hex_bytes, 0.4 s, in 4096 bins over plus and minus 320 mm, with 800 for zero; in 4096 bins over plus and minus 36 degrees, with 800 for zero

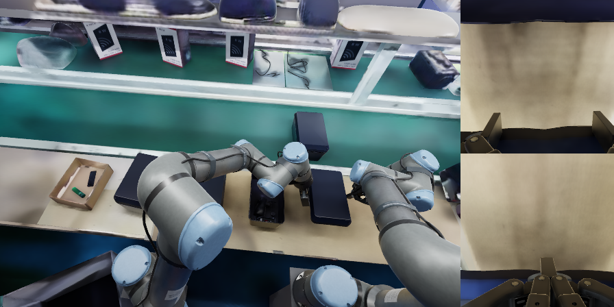R 502 901 421, -37 93 4, -11 0 -99, 0. L 331 918 436, 36 93 -4, 10 0 99, 88. Camera 1022, 1 82 57, 100 -2 0

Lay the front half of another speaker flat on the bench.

8657FE866800800800FFF7FE803890800800800000
